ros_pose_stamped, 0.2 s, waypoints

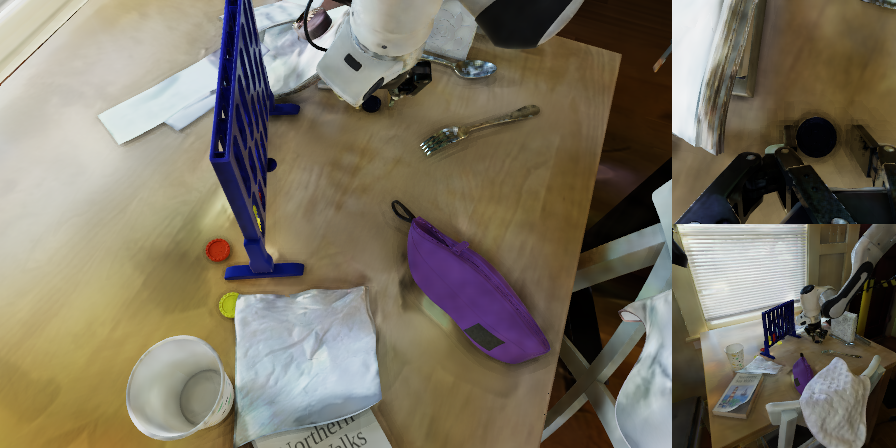R 641 8 16, 3 -34 -94, -99 -13 1, 46. Camera 657 484 531, 4 -45 -89, -100 -9 0
pose: {position: {x: 0.6414, y: 0.0078, z: 0.0165}, orientation: {x: 0.739, y: -0.650, z: 0.128, w: 0.120}}
gripper: {position: 0.0459}

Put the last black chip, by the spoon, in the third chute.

pose: {position: {x: 0.6428, y: 0.0080, z: 0.0124}, orientation: {x: 0.740, y: -0.649, z: 0.130, w: 0.118}}
gripper: {position: 0.0458}
